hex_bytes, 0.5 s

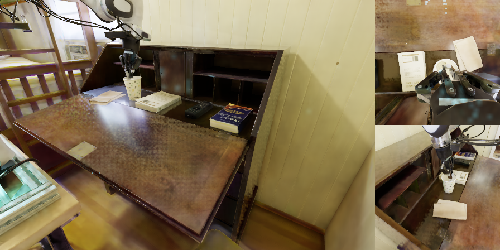R -285 181 885, -14 96 -23, -83 1 56, 19. Camera 307, 0 46 89, 100 0 0

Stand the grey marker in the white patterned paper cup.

8037F68038017F87F2FE6
